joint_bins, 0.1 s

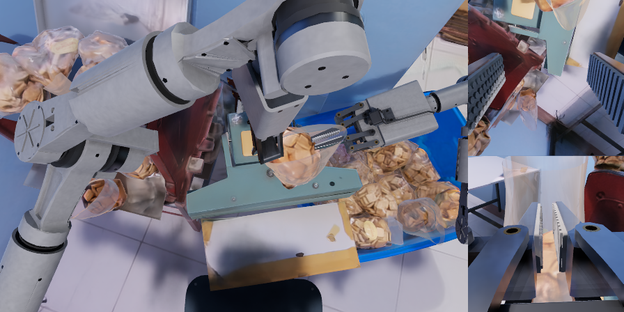R joints -48 83 108 -75 98 110 -73, 453 -82 315, -29 93 -23, 93 33 14, 8. L joints -36 93 -45 -50 -91 126 -15, 413 57 442, 12 5 -99, -92 -38 -13, 63. Camera 191 74 896, 36 2 -93, 4 -100 0

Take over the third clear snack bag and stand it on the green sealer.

127 128 129 126 127 128 130 17 128 128 128 128 128 128 128 206
